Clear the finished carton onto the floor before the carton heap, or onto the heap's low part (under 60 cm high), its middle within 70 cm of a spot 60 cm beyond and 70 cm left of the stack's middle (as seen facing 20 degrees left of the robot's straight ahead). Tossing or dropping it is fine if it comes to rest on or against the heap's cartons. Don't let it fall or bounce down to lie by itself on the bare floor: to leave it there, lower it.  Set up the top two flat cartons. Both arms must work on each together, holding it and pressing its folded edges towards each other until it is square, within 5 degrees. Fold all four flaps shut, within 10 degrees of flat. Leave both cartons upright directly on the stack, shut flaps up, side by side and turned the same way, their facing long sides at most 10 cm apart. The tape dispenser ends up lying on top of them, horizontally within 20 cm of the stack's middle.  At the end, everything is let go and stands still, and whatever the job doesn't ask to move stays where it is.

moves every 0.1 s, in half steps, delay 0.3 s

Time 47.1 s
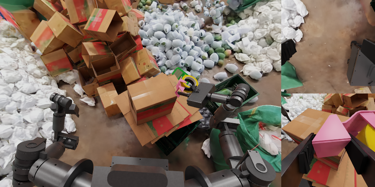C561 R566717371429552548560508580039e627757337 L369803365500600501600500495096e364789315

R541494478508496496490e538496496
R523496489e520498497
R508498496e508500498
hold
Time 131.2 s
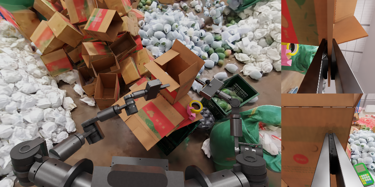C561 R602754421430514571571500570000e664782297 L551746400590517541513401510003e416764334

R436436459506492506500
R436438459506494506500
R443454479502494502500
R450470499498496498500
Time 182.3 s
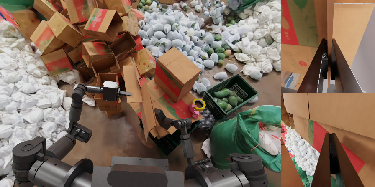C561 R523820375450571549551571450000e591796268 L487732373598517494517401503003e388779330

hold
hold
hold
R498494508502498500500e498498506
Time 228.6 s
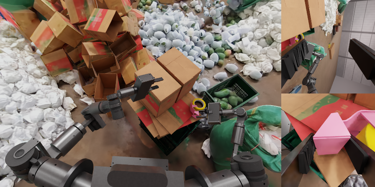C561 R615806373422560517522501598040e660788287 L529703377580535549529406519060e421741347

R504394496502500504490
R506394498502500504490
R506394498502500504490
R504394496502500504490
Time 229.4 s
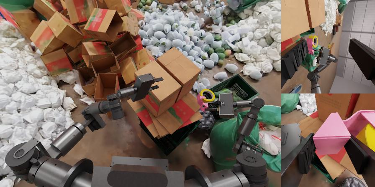C561 R616760370419556518522501597040e662776307 L529703377580535549529406519060e421741347

R486394507502500506490
R482394507
R482394507502500504490
R482394509502500506490
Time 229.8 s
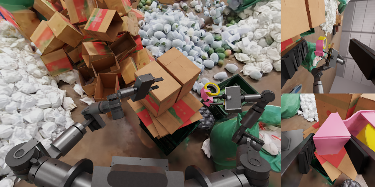C561 R615739371417553519522501597040e660766319 L529703377580535549529406519060e421741347

R488440507
R496486502
hold
hold
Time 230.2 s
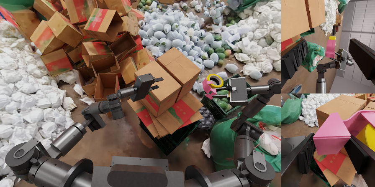C561 R611720372416550519522500597040e657755331 L529703377580535549529406519060e421741347

R496500504e496502500
R479504517500504500490e480504505
R458508534498508500490e461506512
R440512547496508500490e445508515
R423514554496510500490e429508518
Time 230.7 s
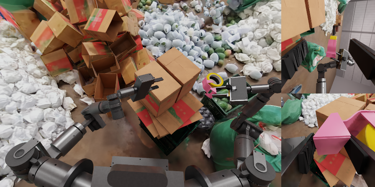C561 R609721374416550520524501597040e653755333 L529703377580535549529406519060e421741347

R409518561494514500490e413508517
R399520564494516498490e403506515
R391518560496516496490e396504512
R389518556496516496490e390502506
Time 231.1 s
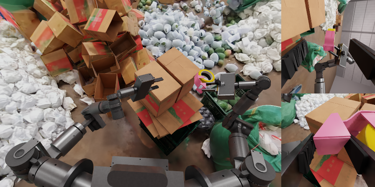C561 R593724387418551527533504594040e639756336 L529703377580535549529406519060e421741347

R388518548498516496490e388500498
R390514540500516494490e389498492
R396512532500516492490e393492488
R405508523500514494490e401492483
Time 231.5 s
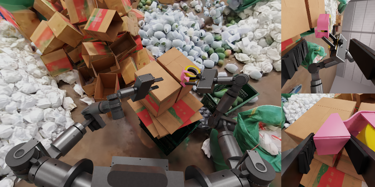C561 R570728401425555536547506588040e616757337 L529703377580535549529406519060e421741347

R417504517502512494490e411490479
R428502510502510494490e423490478
R444500505502508496490e439492481
R460498502502506496490e457494484
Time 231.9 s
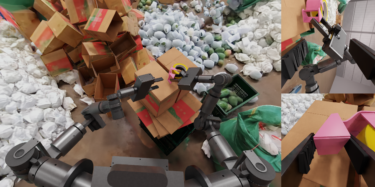C561 R550731407433559545558503582040e595755333 L529703377580535549529406519060e421741347

R476498499e475496491
R490500499e490498497
R498500500
hold
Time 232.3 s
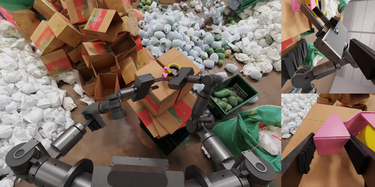C561 R541731408437560549562500579040e584754330 L529703377580535549529406519060e421741347

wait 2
R500502500
R500504500
R500504500
R500504500
R500506500
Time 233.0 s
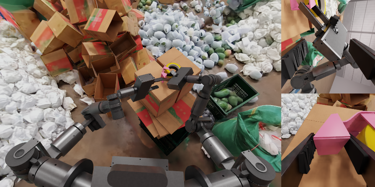C561 R540731408437560549562500579040e584754330 L529703377580535549529406519060e421741347

R500506500
R500504500
R500504500
R500504500
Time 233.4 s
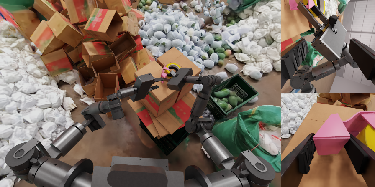C561 R540732408437560549562500579040e584755329 L529703377580535549529406519060e421741347

R500504500
R500504500
R500506500
R500506500
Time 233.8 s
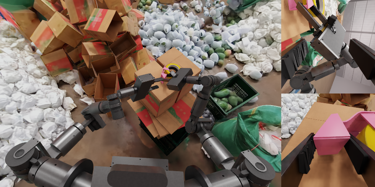C561 R540733408437560549561500579040e584755329 L529703377580535549530406519060e421741347

R502504500
R502504500
R500504500
R500504500
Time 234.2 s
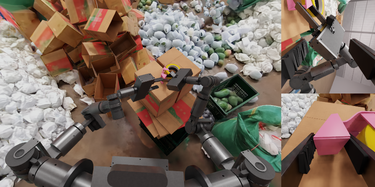C561 R540734408437560549561500579040e584756329 L529703377580535549530406519060e421741347

R500504500
R500506500
R500506500
R500504500
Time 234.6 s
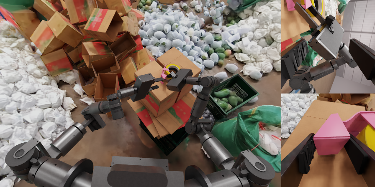C561 R540735408437560549561500579040e584757328 L529703377580535549530406519060e421741347

R500504500
R500506500
R500506500
R500504500
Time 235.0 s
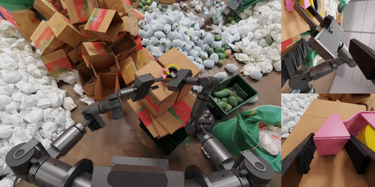C561 R540736408437560549561500579040e584757328 L529703377580535549529406519060e421741347

R500504500
R500504500
R500504500
R500506500
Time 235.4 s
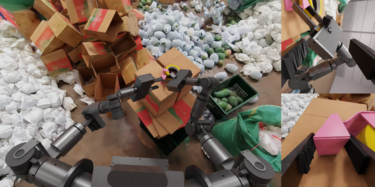C561 R540737408437560549561500579040e584758327 L529703377580535549529406519060e421741347

R500500500
R500500500
hold
hold
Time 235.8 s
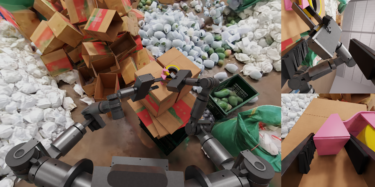C561 R540737408437560549561500579040e584758327 L529703377580535549529406519060e421741347

R500502500500500500518
R500502500500500500518
R500502500500500500510
hold
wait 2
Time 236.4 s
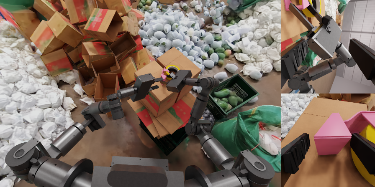C561 R540737408437560549561500579058e584758327 L529703377580535549529406519060e421741347

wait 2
R525472481
R548444461
R554434463502502504500
R556434465504502506500
R558434469511500511500
R559432475515502517500
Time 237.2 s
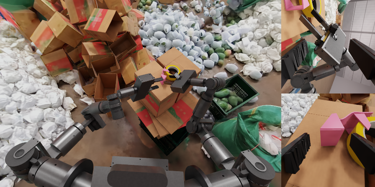C561 R548728401436560549561500579058e587755330 L529703377580535549530406519060e421741347

R533464486509502510500
R506492498
hold
hold
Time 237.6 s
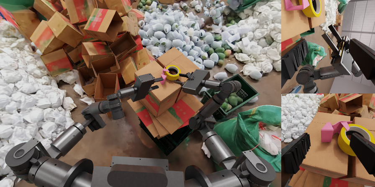C561 R559716396432550554562500578058e590752334 L529703377580535549530406519060e421741347

hold
hold
hold
hold
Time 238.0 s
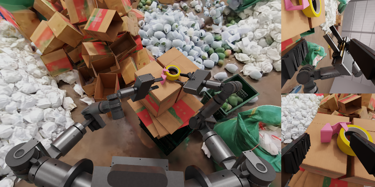C561 R559716396432550554562499578058e590752334 L529703377580535549529406519060e421741347

hold
hold
hold
hold
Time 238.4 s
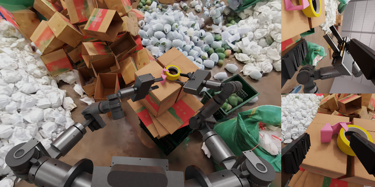C561 R559716396432550554562499579058e590752334 L529703377580535549530406519060e421741347

hold
hold
hold
hold
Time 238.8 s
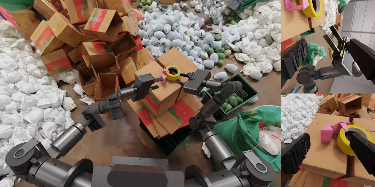C561 R559716396432550554562499578058e590752334 L529703377580535549530406519060e421741347

done
